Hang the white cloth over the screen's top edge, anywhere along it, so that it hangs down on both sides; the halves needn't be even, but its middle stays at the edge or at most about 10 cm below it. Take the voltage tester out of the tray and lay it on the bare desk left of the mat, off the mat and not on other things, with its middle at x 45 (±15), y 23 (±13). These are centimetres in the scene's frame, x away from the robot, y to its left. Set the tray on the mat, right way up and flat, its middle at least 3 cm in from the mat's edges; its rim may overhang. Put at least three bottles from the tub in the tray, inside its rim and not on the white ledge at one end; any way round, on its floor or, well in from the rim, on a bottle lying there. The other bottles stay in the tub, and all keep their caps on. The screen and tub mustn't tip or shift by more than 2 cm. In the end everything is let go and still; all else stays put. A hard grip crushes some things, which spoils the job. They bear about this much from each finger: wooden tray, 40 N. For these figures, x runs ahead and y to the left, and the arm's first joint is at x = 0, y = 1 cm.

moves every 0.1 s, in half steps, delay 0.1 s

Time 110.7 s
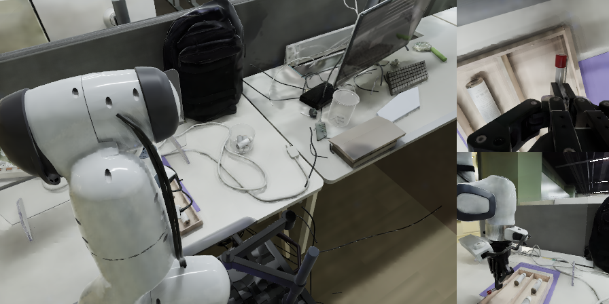C548 R440729380492600497403491477008e459567329

R499500506
hold
hold
hold
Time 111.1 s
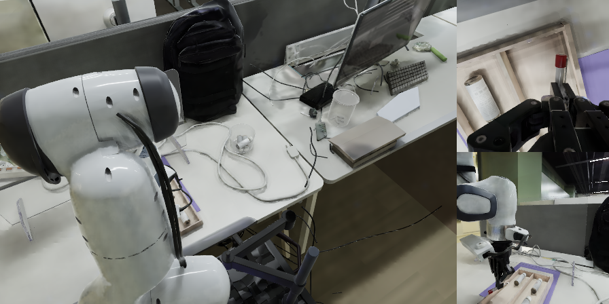C548 R440729381491600497403491477008e458567329

hold
R477500489
R452500480500500498493
R427500468
R410500460503502496493
R405498457503502494493
R405500455503502494493
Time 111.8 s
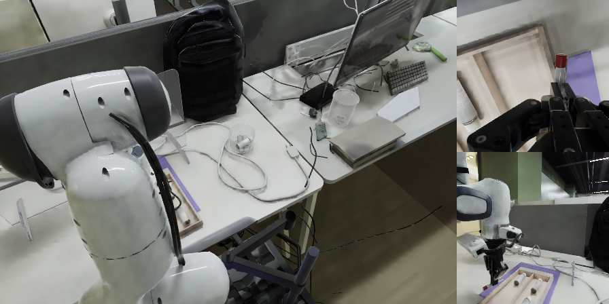C548 R429729377493600497403492475008e454567328

R411500456503504494493
R415500459503504494493
R416500463503504494493
R414500465503504496493
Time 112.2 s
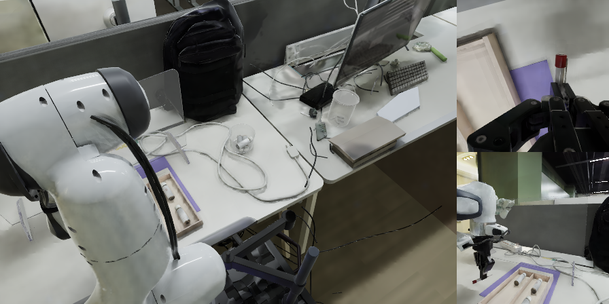C548 R415729370495600498403495475008e448567325

R412500464503506496493
R412502464501506496493
R412502462501504494493
R412502460499504494493
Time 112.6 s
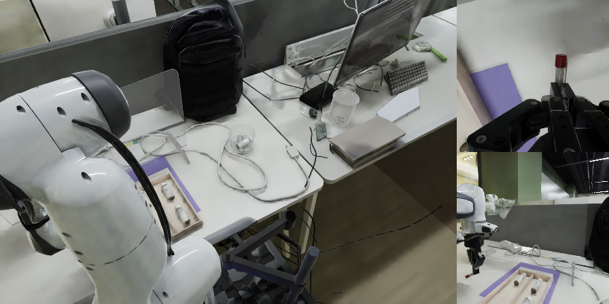C548 R401729365496600500403496475008e443568322

R414508461499504494493
R416510461499506494493
R441512472499506494493
R456526478499504494493
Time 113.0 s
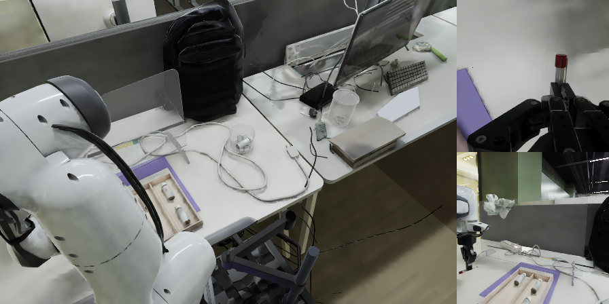C548 R389730359497600501403497475008e437570320

R468536484499504494493
R476538487499504494493
R481540491499504496493
R485538494
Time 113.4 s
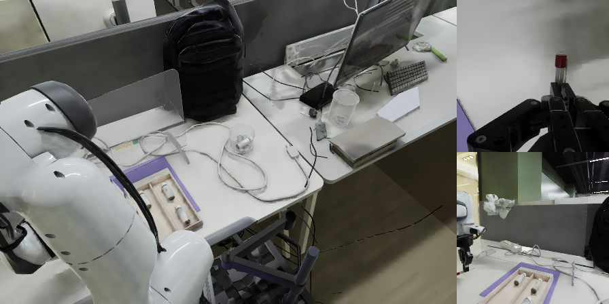C548 R385734357499600500403499475008e432573321

R488534496
R489528494
R489522494
R489518492
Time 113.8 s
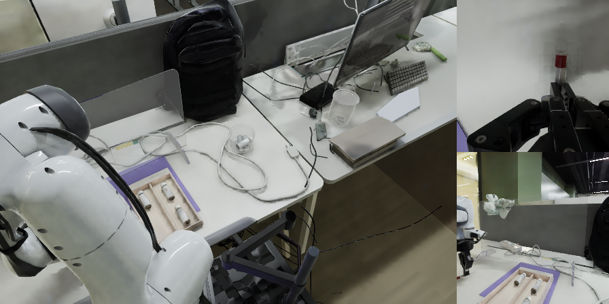C548 R385739358500600500403500475008e428576323

R489518492
R489518491
R491516491
R491510491
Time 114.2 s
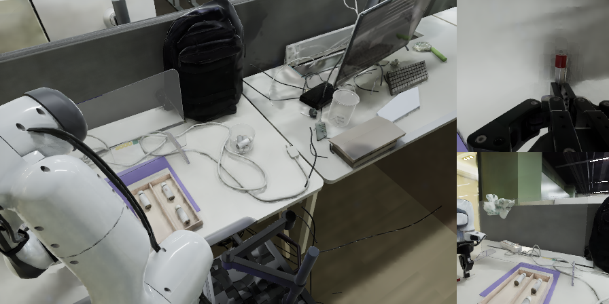C548 R385741358500600500403500475008e426578324

R491506493
R491502493
R491498493
R491498493
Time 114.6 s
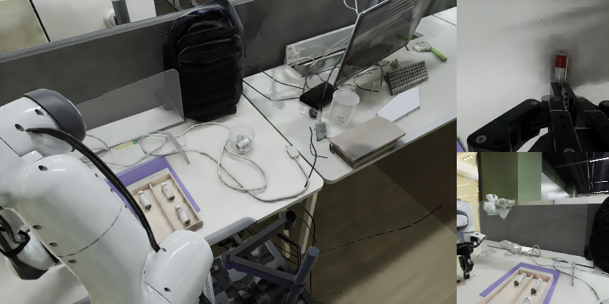C548 R385742358501600500403500474008e425579325

R491498493
R493498493
R495498495
R498500498
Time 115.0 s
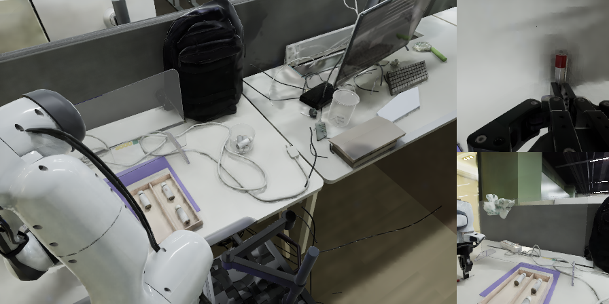C548 R384742357500600500403500476008e425579325

hold
hold
hold
R500500498500500500528
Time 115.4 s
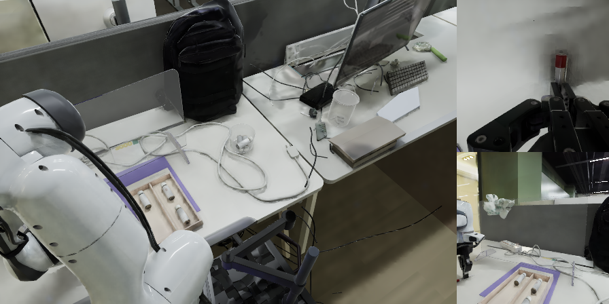C548 R383742357500600500403500477008e425579325

R500500498500500500528
R500500498500500500526
R500500498500500500517
R500500500500500500508
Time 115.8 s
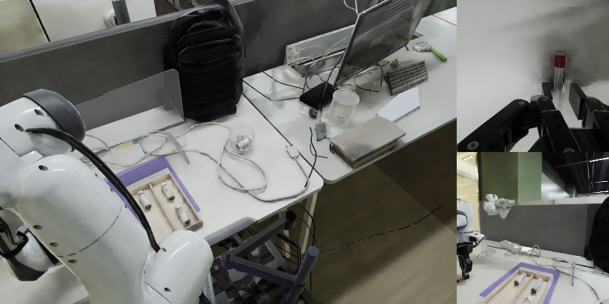C548 R383742357500600500403500477035e425579325

R502500500
R502500500
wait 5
R502462500
R504426501
R516386500500498498515
R533356496498498498515
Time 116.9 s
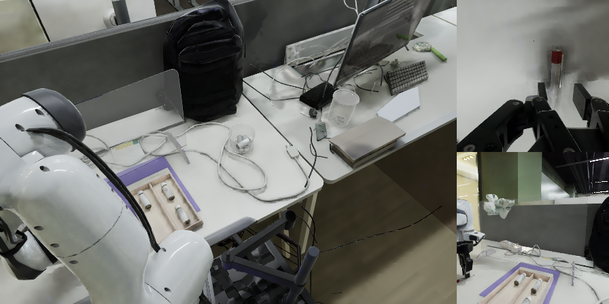C548 R382738358499600500403499477038e429575322

R553340493498498498533
R570336491498498498524
R578344488501498496539
R580354486501498496533
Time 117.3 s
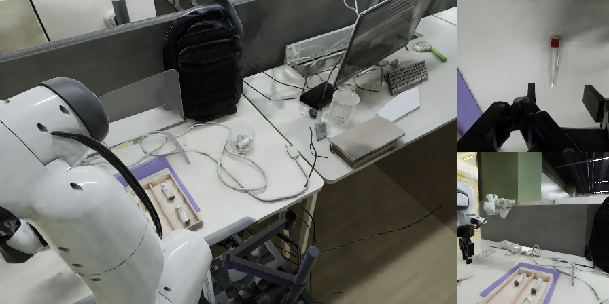C548 R385720359499600500403499477060e442566314

R564396486501500496524
R550436488501500496516
R538468491501502496507
R529488494
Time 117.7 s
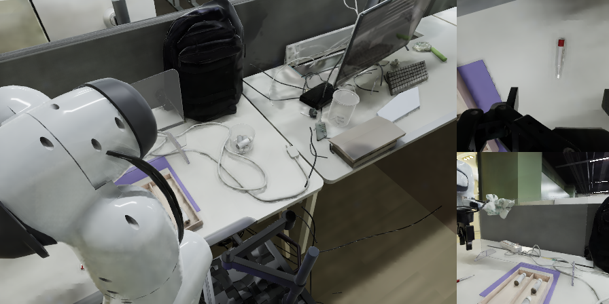C548 R391705358497600499403497476089e459560306

R525494497501502494500
R522494501501502494500
R518492502
R512490502
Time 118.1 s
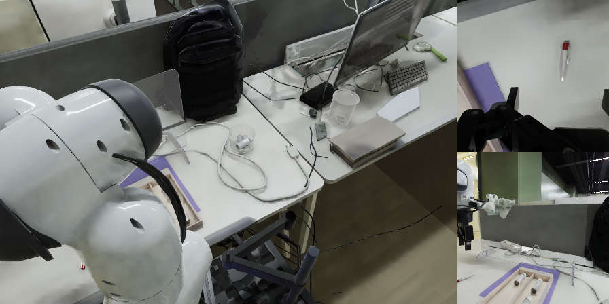C548 R394706358500600499403500477089e460560305

R506492501
R502494498
hold
hold
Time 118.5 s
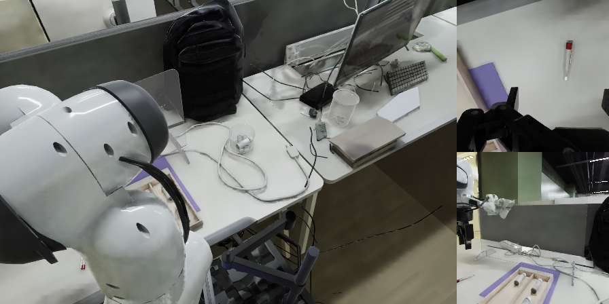C548 R395704358500600500403500477089e462560304

hold
hold
hold
hold
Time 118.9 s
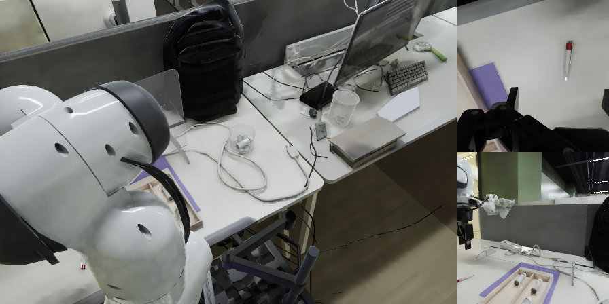C548 R395704358500600500403500477089e462560304

hold
hold
hold
hold
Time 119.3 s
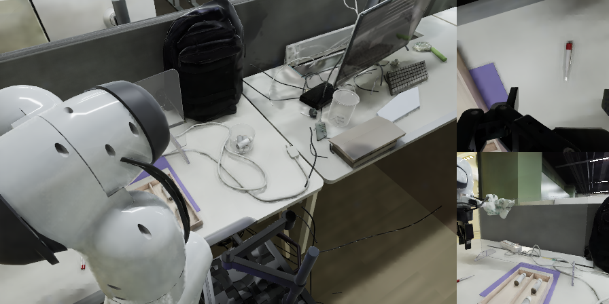C548 R395704358500600500403500477089e462560304

hold
hold
hold
hold
